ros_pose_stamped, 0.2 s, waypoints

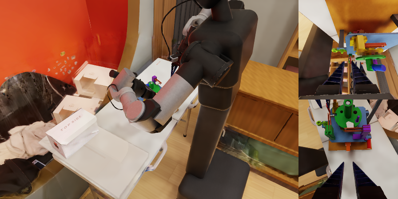R 251 -126 156, 17 48 -86, 94 -35 -1, 29. L 249 87 167, -25 -66 -71, 94 -35 0, 24. Camera -172 843 942, 38 -62 -68, -85 -53 0
right_pose: {position: {x: 0.2508, y: -0.1260, z: 0.1560}, orientation: {x: -0.793, y: -0.549, z: -0.215, w: 0.153}}
right_gripper: {position: 0.0291}
left_pose: {position: {x: 0.2495, y: 0.0872, z: 0.1672}, orientation: {x: 0.760, y: 0.526, z: -0.313, w: 0.216}}
left_gripper: {position: 0.0241}

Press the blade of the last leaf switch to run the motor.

right_pose: {position: {x: 0.2508, y: -0.1261, z: 0.1560}, orientation: {x: -0.793, y: -0.550, z: -0.215, w: 0.152}}
right_gripper: {position: 0.0302}
left_pose: {position: {x: 0.2557, y: 0.0880, z: 0.1675}, orientation: {x: 0.761, y: 0.526, z: -0.313, w: 0.215}}
left_gripper: {position: 0.0243}
